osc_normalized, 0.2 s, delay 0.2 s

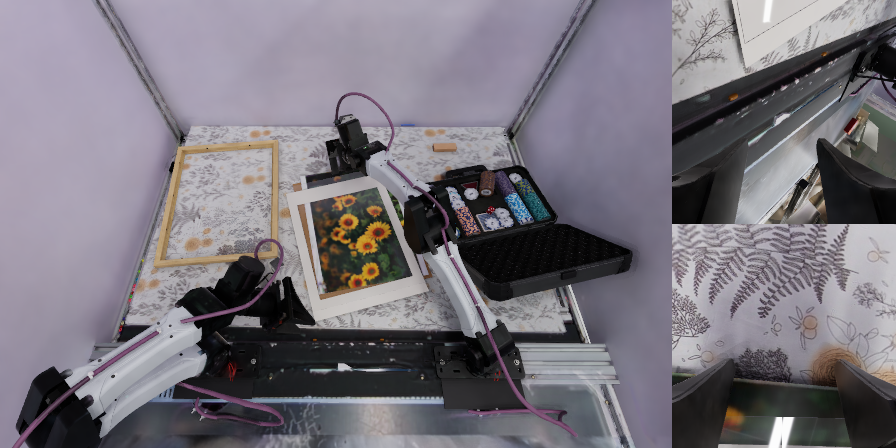R 598 -6 19, 70 20 -69, 27 -96 0, 77. L 75 102 72, 10 -74 -67, 18 -65 74, 53. Camera -121 11 854, 51 2 -86, 0 -100 -2

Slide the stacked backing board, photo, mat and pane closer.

[-0.084, -0.005, 0.024, -0.024, 0.093, -0.004, -0.73, 0.000, 0.000, 0.000, 0.000, 0.000, 0.000, -0.18]
